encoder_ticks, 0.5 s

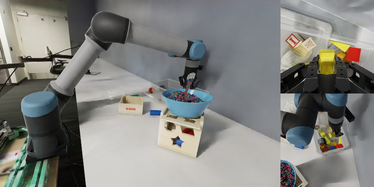R joints -192 -52 63 -103 -86 -35, 770 -9 111, 5 6 -100, 39 -92 -4, 28. Camera 124 -618 355, 43 85 -32, 90 -44 5
-138,1455,2764,876,1073,1647,28

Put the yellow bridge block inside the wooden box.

-137,1322,2879,891,1069,1872,0
